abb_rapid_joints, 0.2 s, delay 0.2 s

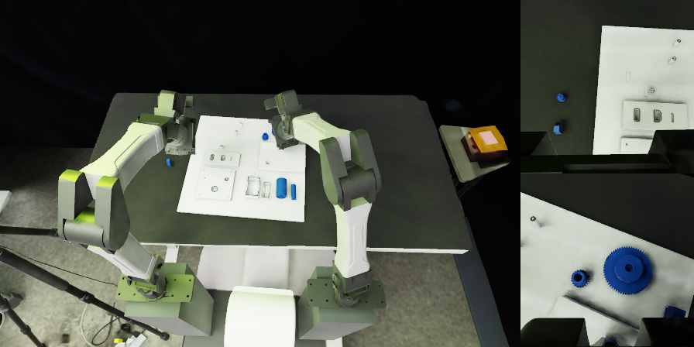R joints 19 118 84 -23 0 0, 449 -88 35, 51 19 -84, 34 -94 0, 10. L joints -9 90 68 -35 -6 -8, 363 201 113, 55 1 -84, 1 -100 0, 31. Camera -172 -42 878, 52 3 -85, 3 -100 -1
T_ROB_R: MoveAbsJ [19.5,117.7,84.2,-23.0,-0.4,-0.1], vmax, fine, tool0;
T_ROB_R: g_MoveTo 9.8;
T_ROB_L: MoveAbsJ [-9.4,90.1,68.0,-35.0,-5.6,-8.2], vmax, fine, tool0;
T_ROB_L: g_MoveTo 30.7;

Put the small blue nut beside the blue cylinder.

T_ROB_R: MoveAbsJ [18.6,115.9,90.2,-30.8,-0.2,0.1], vmax, fine, tool0;
T_ROB_R: g_MoveTo 0.0;
T_ROB_L: g_MoveTo 30.0;
